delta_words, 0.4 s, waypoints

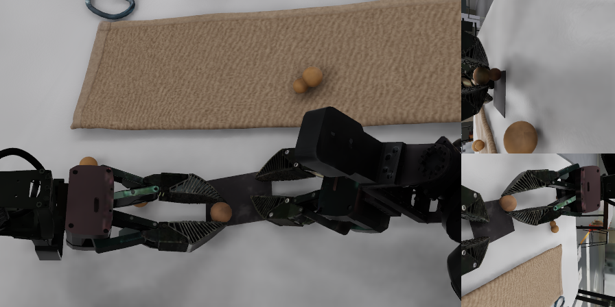R -257 700 290, -87 41 26, 29 -1 96, 20. L -305 682 261, 84 54 3, -4 1 100, 23. Camera 710, -36 84 41, 92 39 0

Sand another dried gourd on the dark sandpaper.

R right 2 down 9 near 4 tipnear 1 tipright 1 close 1 L left 1 up 1 away 17 tipaway 1 ccw 1 close 23
